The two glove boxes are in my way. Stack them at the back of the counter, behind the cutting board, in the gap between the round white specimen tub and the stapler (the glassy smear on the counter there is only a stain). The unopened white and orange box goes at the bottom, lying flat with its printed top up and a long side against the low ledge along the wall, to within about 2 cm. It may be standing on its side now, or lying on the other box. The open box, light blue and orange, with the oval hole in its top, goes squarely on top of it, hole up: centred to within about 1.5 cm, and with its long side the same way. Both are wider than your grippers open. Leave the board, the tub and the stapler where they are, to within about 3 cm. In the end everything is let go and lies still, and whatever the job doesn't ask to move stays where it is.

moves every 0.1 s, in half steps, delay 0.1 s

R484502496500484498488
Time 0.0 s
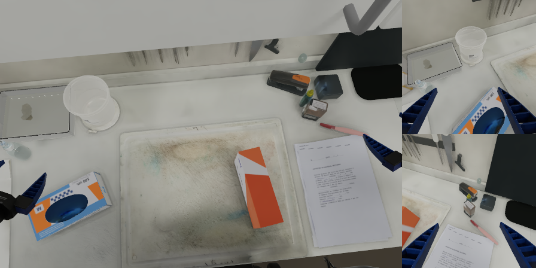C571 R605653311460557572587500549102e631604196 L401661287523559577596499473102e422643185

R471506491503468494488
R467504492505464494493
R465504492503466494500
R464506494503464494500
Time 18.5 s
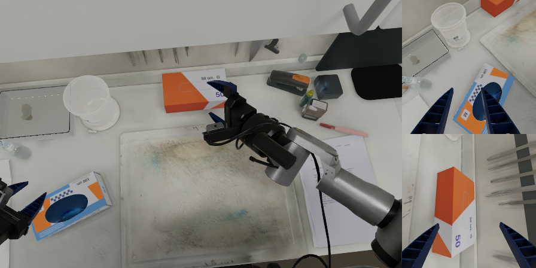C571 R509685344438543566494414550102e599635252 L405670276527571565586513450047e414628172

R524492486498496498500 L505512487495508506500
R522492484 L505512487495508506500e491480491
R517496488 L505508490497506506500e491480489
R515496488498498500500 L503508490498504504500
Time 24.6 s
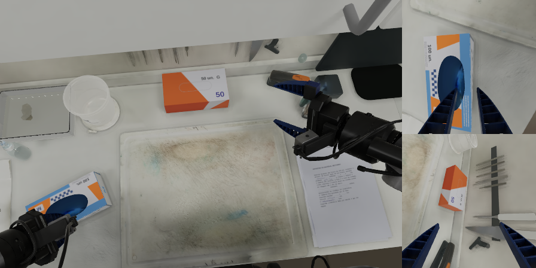C571 R546658328428544554484414549102e632590243 L415694259520592535547522415033e409621170

L500508502
L500510502
L502510502
L502508502
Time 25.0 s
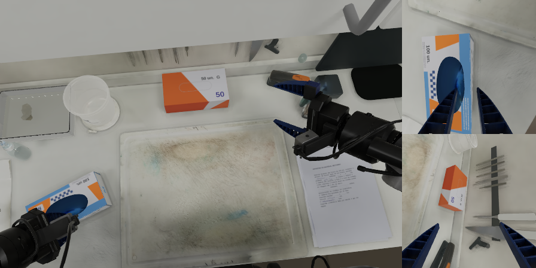C571 R546658328428544554484414549102e632590243 L415696259520592534547521414033e409621171

L502508502
L500508502
L500510502
L500510504
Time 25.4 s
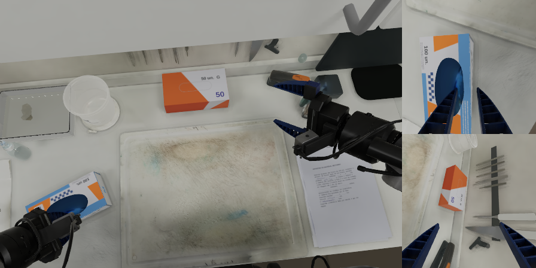C571 R546658328428544554484414549102e632590243 L416697260520592534547521415033e409622172

L502506502
L502506502
L502508502
L500510502
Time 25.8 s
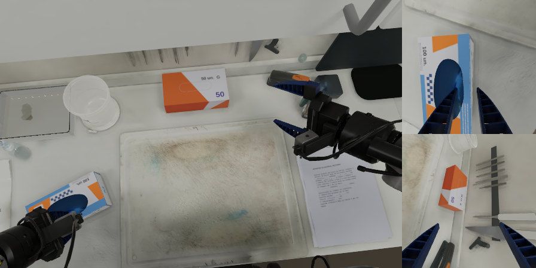C571 R546658328428544554484414549102e632590243 L416699260520592534547521414033e409623172

L500510502
L500506502
L502506502
L502510502
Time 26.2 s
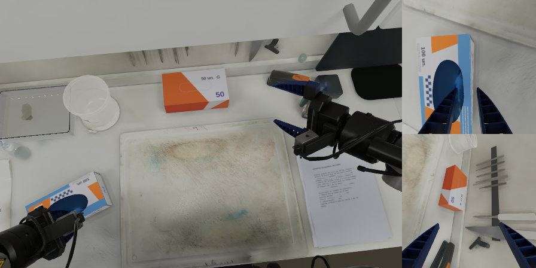C571 R546658328428544554484414549102e632590243 L416699261520592534547522415033e410624173

L500500500
L500500500500500500500
hold
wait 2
L496498498498500500520
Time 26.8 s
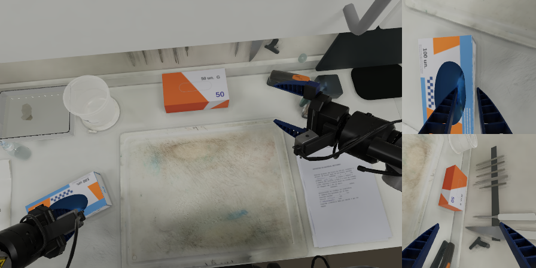C571 R546658328428544554484414549102e632590243 L416700262520592535547522415032e409624173

L494496499498500500520
L490494501498500500511
L492496501
L494498501
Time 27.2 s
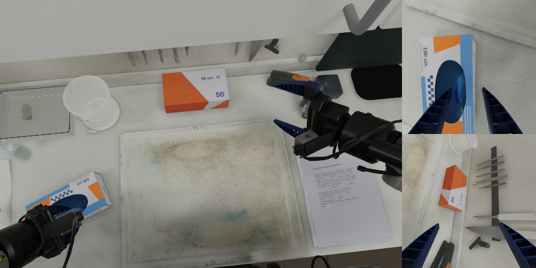C571 R546658328428544554484414549102e632590243 L415699262520592534547521414051e409624174

L498500500
L500504502
L500508504
L500508504
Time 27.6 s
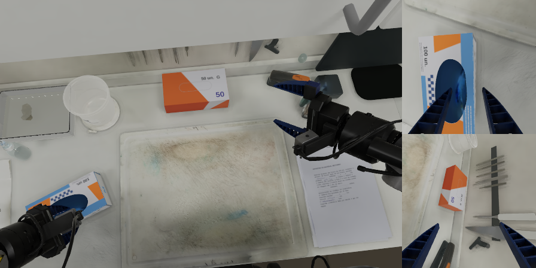C571 R546658328428544554484414549102e632590243 L415700262520592534547521414051e409624174

L502506502
L502508502
L502508504
L500506504
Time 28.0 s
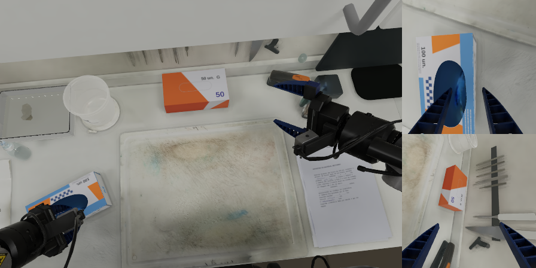C571 R546658328428544554484414549102e632590243 L416701262520592534547521414051e409625175

L500506504
L502506502
L502508504
L502508504
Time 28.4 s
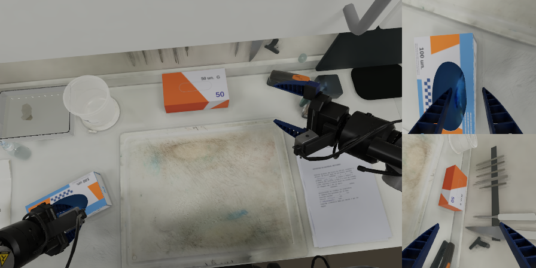C571 R546658328428544554484414549102e632590243 L416703263520592534547521414051e409626175

L502508504
L502508502
L500508504
L500506502
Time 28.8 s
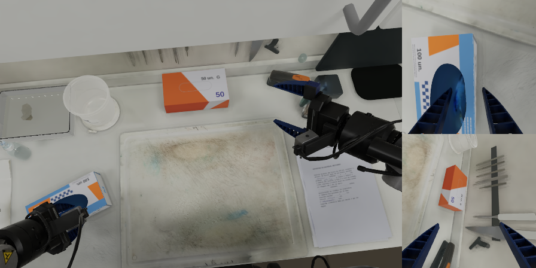C571 R546658328428544554484414549102e632590243 L416704264520592534547521414051e410627176

hold
hold
hold
hold
L500500500500500500460
